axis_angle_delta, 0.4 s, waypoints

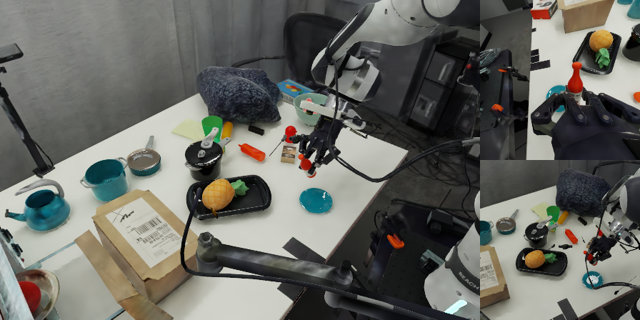R 460 -94 104, -1 70 -72, 98 -13 -14, 32. Camera 109 588 747, 52 -57 -64, -74 -67 0

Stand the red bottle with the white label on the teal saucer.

position: -5.2 0.9 -1.6; rotation: 0.96 -0.26 0.14 23.0; gripper: 0.0
